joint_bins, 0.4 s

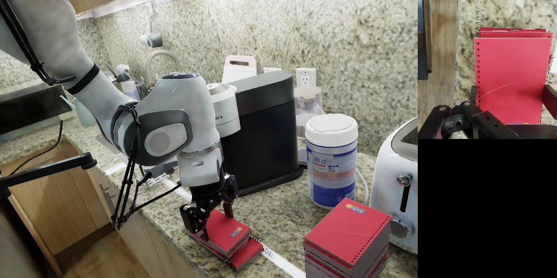R joints 25 30 -15 -128 16 155 79, 533 76 59, 0 0 -100, 99 12 0, 76. Camera 302 -333 498, 48 76 -43, 77 -60 -20

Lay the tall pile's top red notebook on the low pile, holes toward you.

129 128 128 128 128 128 129 191
